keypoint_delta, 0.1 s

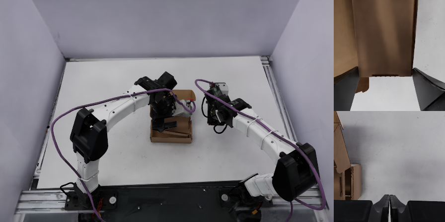R 182 839 463, 2 85 53, 100 -1 -2, 0. L -30 850 470, 34 94 -1, -2 0 -100, 83. Camera 969, -1 85 52, 100 1 0

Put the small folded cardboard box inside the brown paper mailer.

L499519500500499506501499491
